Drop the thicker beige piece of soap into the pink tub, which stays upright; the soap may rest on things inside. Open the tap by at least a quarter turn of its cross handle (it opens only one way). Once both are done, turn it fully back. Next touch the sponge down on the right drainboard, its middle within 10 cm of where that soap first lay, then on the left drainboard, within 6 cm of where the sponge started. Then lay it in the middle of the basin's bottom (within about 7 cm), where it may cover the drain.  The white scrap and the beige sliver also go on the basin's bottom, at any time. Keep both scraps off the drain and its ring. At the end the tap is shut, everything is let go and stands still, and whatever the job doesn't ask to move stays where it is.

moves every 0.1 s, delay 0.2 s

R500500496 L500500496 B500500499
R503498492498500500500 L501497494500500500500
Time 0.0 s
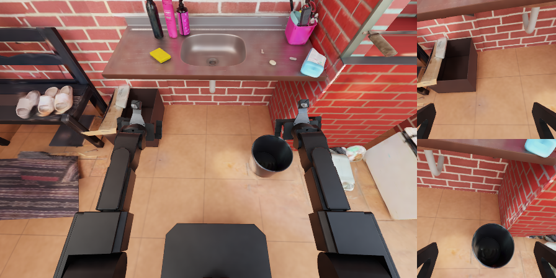C560 R580631346513552584599484495099e581607228 L440631348492554584599516499099e433607230

R505497473494499501492 L501494476497499498500
R506490459492497502493 L499489460496499497500
R513482444491497501487 L497482445497499497500
R519476439491497501490 L495478439496498496500
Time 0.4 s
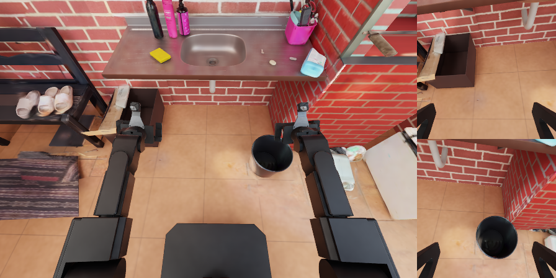C560 R577632337508562578599488499091e583606221 L440630340493558581599513499099e432606223

R515474437491496501485 L493474437496498497500
R515475437490496500491 L493473437496498498500
R514475437490496501486 L494473437497498497500
R514476437490496501490 L495474437496498497500
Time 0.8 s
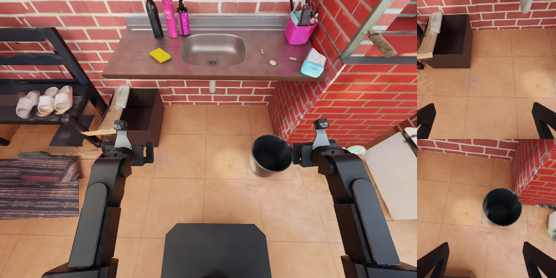C560 R581627310500576565600494507071e590602201 L438625314495567574600506501099e431603201

R513478442490496500487 L494477441496498498500
R512480446491496500493 L495477447497498498500
R509482460494497499492 L495482459497499499500
R509487469495498498500 L497485471499499499500
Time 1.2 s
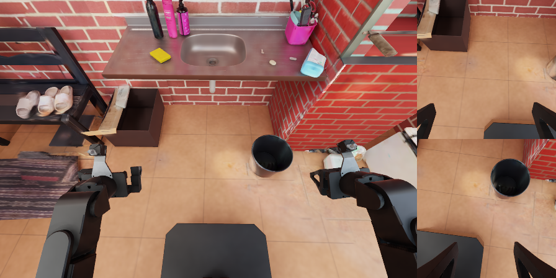C560 R584621285493586551599501512053e597593184 L436618289497573568600500504099e430596181

R504490484 L497490484
R505493492500499499500e516486494 L498494490
R503496497e514490499 L500496496
R503497499499498498500 L500497499
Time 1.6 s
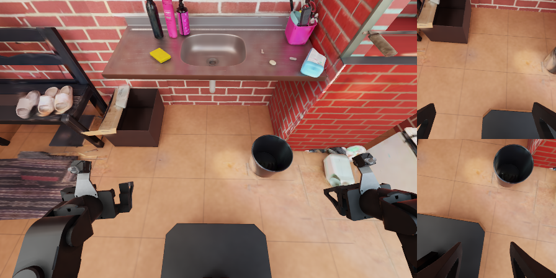C560 R586618276492588546599502513049e600587176 L435615281497575567600499505099e430590172

R499498500 L500498499
R499497502 L500498499
R499497501
R499497501 L500498499
R500498501
hold
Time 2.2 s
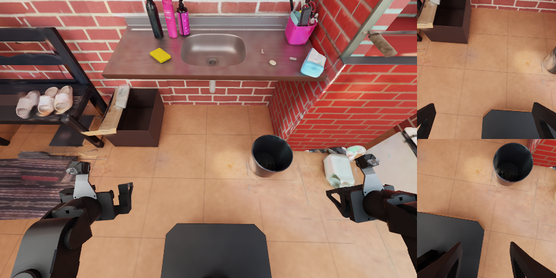C560 R586618275493589546599501514049e602585176 L435614281497574567600499505099e430590171

hold
B505500499
B510501499
B515501499
B518502499
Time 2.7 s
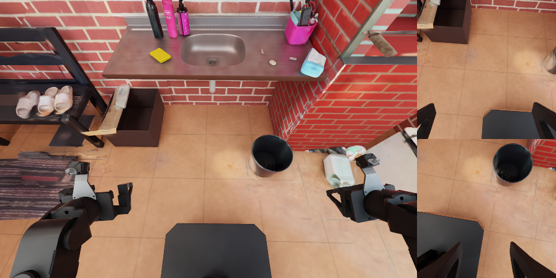C560 R586618276493589546599501514049e603585177 L435614281497574567600499505099e430590172

B520502500
B520503499
B520503499
B520503499
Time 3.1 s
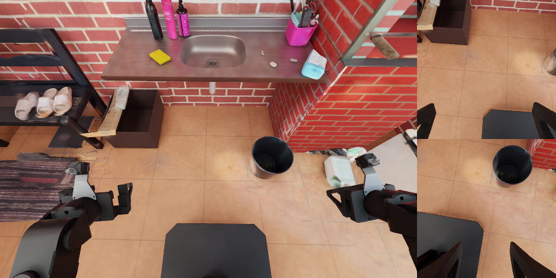C559 R582617279492589546599501516049e600584180 L431614282496574567600499506099e428589172

B520503499
B520503499
B520503499
B520503499
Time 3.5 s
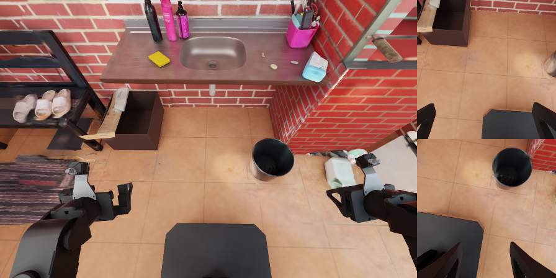C559 R585619278492589546599501516049e603586179 L433616282496574567600499506099e430591172

B520503499
B520503499
B520504499
B520504499
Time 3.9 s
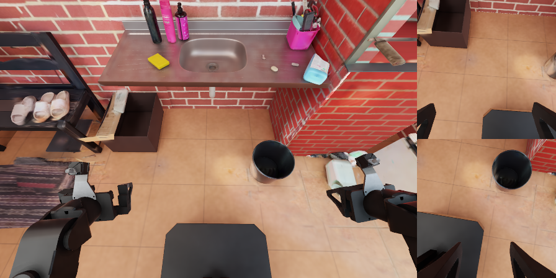C559 R580614281492589546599501516049e598581181 L428611284496574567600499506099e425586174

B520504499
B520503499
B520503499
B520503499
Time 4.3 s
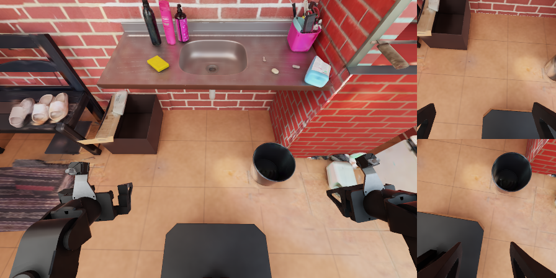C559 R586617279492589546599501517049e605584180 L434613281496574567600499507099e432589171

B520503499
B520503499
B520503499
B520503499
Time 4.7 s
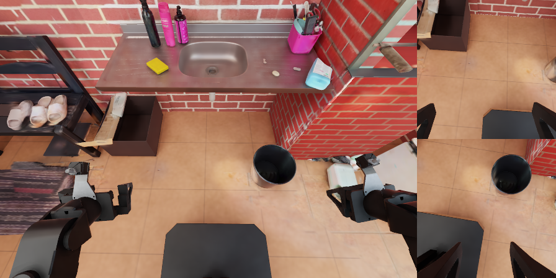C559 R584616279492589546599501515049e601583179 L432612283497574567600499505099e428588173

B520503499
B520504499
B520504499
B520504499
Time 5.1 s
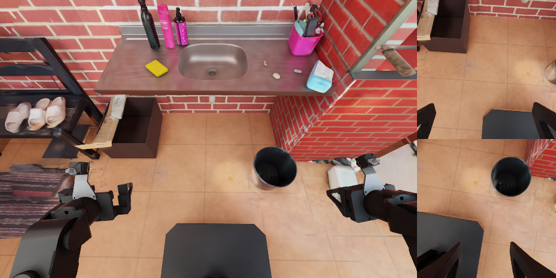C560 R584617278492589546599501516049e602584178 L433614281497574567600499506099e429589172

B520503499
B520503499
B520503499
B520503499
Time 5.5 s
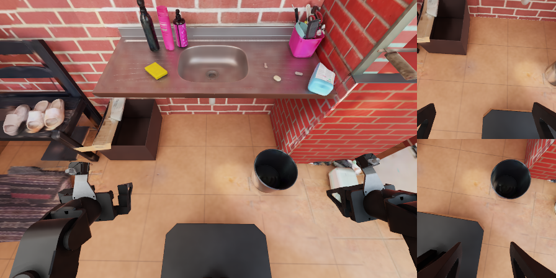C560 R582619276492589546599501517049e601586177 L431615278496574567600499507099e428591168

B520503499
B520503499
B520503499
B520504498
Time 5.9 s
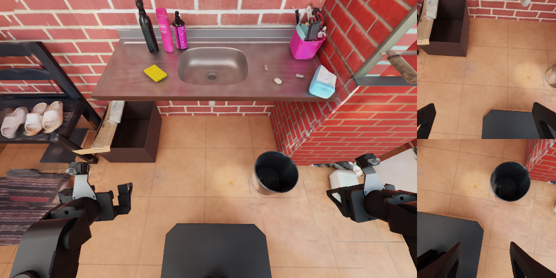C559 R584623276493589546599501515049e601590177 L433619281497574567600499505099e428595171

B520504499
B520504499
B520503499
B520503499
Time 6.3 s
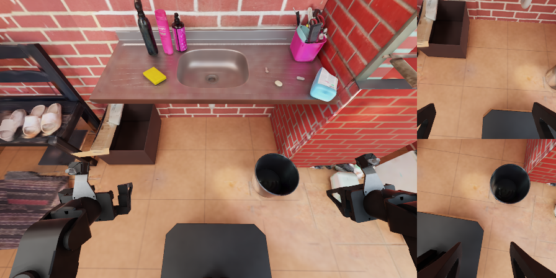C559 R582619276492589546599501516049e600586176 L431616279496574567600499506099e428591169

B520503499
B520503499
B520503499
B519503499
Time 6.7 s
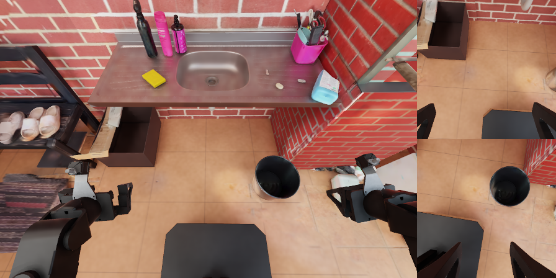C559 R585616280492589546599501517049e603583180 L433613282496574567600499507099e431588172

B519503499
B520503499
B520504498
B520504499
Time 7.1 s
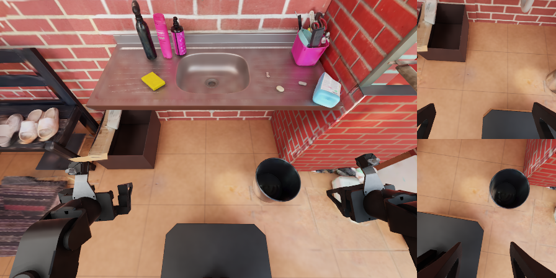C559 R586618274492589546599501516049e603585175 L434614278497574567600499506099e430590168

B520504499
B520503499
B520503499
B520503499
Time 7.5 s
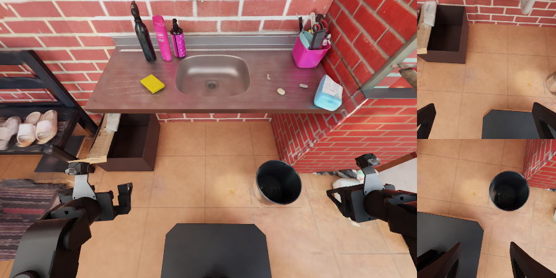C559 R590617275492589546599501516049e608584176 L438613278496574567600499506099e435589169

B520503499
B520503499
B520503499
B520503499
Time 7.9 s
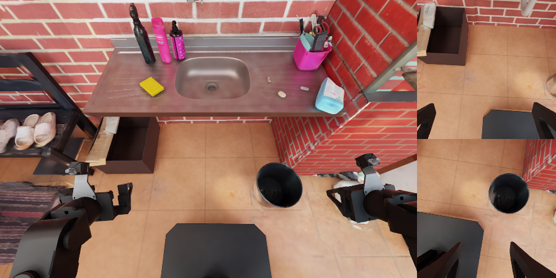C560 R583619278492589546599501516049e601586178 L431615280496574567600499507099e429591170

B520504498
B520504499
B520504499
B520503499
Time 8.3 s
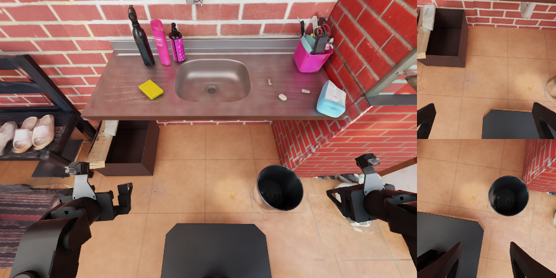C560 R587620280492589546599501516049e605587181 L435617283496574567600499506099e432592173

B520503499
B520503499
B520503499
B520503499
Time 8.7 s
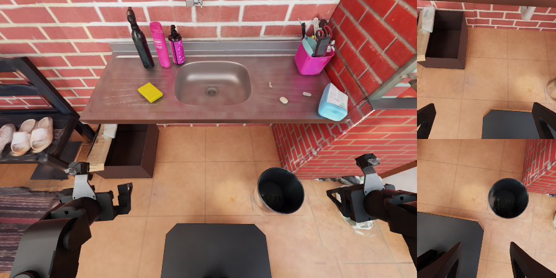C559 R587620278492589546599501516049e605587179 L436616281496574567600499506099e432592171

B520503499
B520503499
B520504499
B519504499
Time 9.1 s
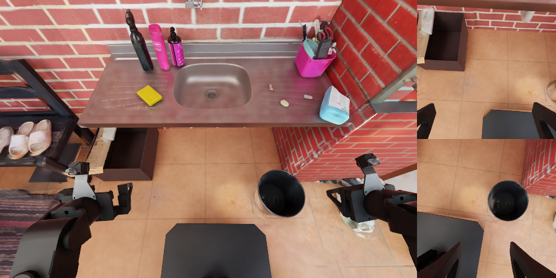C560 R584617277492589546599501516049e602584177 L433614281497574567600499506099e429589171

B519504498
B519503498
B520503499
B520503499
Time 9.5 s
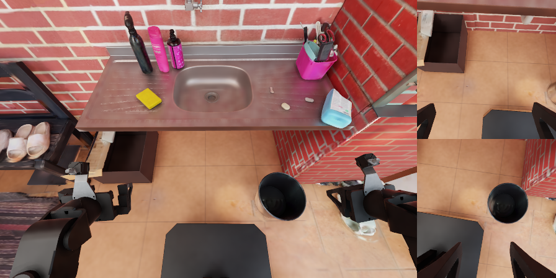C559 R584616279492589546599501516049e601583179 L432613282497574567600499506099e428588173

B520503499
B520503499
B520503499
B520503499
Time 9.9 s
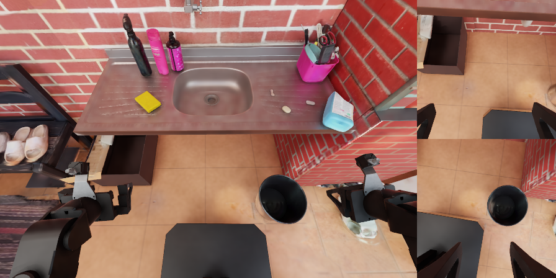C560 R583618277492589546599501516049e601585178 L432615281496574567600499506099e428590171

B520504499
B520504499
B520504499
B520503499
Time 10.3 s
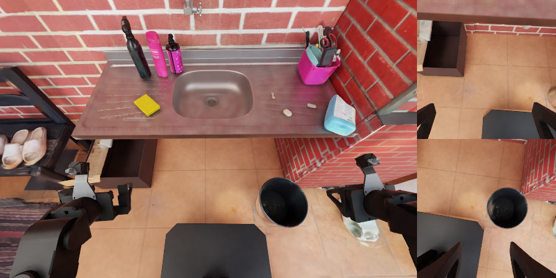C559 R586617280492589546599501516049e604584181 L434614283496574567600499506099e431589174

B520503499
B520503499
B520503499
B520503499
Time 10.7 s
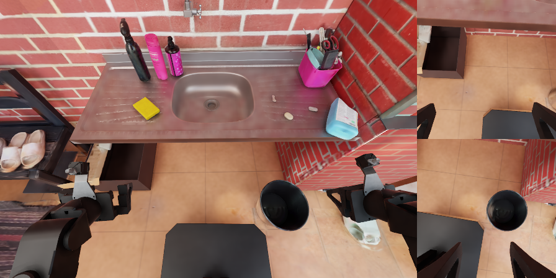C559 R584618276492589546599501515049e601584177 L433614281497574567600499505099e428589171

B520503499
B520503499
B520504499
B520504499
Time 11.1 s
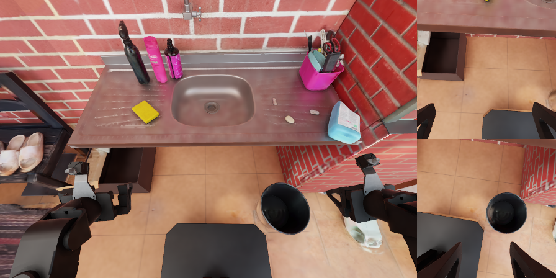C559 R585617279492589546599501516049e603584179 L434613282497574567600499506099e430589173

B520504498
B520503498
B520503499
B520503499
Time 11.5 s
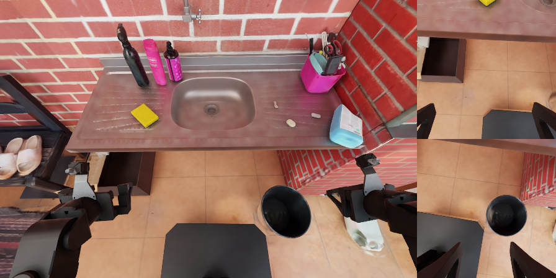C559 R584616279492589546599501516049e602583179 L433613282496574567600499506099e430588172

B520503499
B520503499
B520503499
B520503499
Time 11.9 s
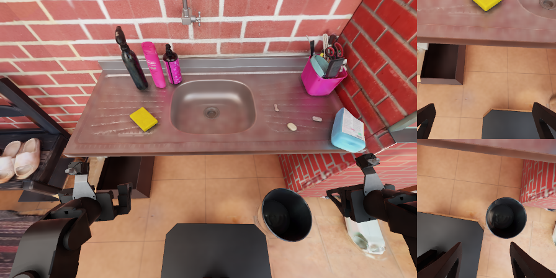C560 R587618280492589546599501517049e606585181 L435615281496574567600499507099e433590172

B520504499
B520504499
B520504499
B520503499
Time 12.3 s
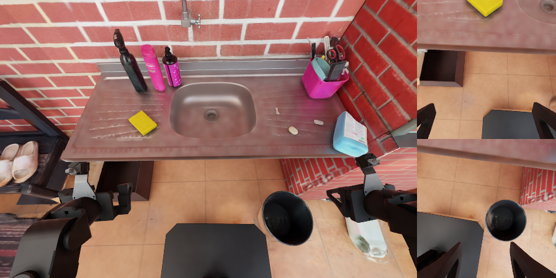C559 R585612279492589546599501516049e603579179 L434609282496574567600499506099e430584172

B519503499
B519503499
B519503499
B520503499
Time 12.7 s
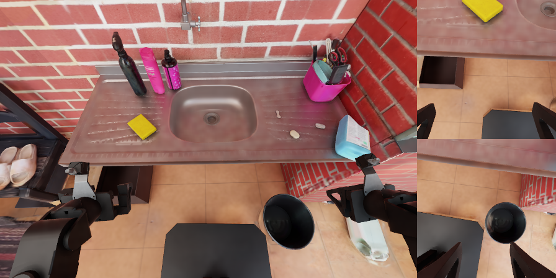C559 R583615275492589546599501516049e602582176 L432611277496574567600499507099e429587168

B520503499
B520504499
B520504499
B520504499
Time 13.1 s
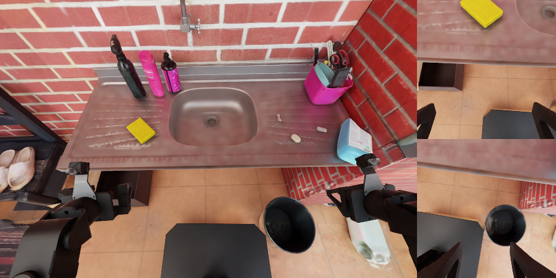C560 R582615280492589546599501517049e601582181 L430612282496574567600499507099e428587172

B520503499
B520503499
B520503499
B520503499
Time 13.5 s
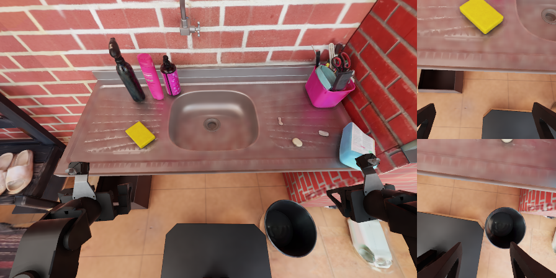C560 R584619276492589546599501516049e603585177 L433615278496574567600499507099e430590169

B520503499
B520503499
B520503499
B520504498
